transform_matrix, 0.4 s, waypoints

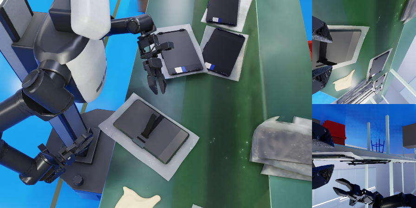R 10 -140 22, 56 83 -7, 4 6 100, 35. L 317 70 161, 36 -82 -45, -52 -58 63, 49. Camera 404 -660 1242, -7 52 -85, 99 14 0
right matrix: -0.827 0.041 0.560 0.010 0.562 0.060 0.825 -0.140 0.000 0.997 -0.072 0.022; gripper: 0.035
left matrix: 0.772 -0.523 0.362 0.317 -0.007 -0.577 -0.817 0.070 0.636 0.628 -0.449 0.161; gripper: 0.049

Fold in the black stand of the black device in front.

right matrix: -0.828 0.001 0.561 0.022 0.561 0.000 0.828 -0.126 0.000 1.000 -0.001 0.004; gripper: 0.034
left gripper: 0.048
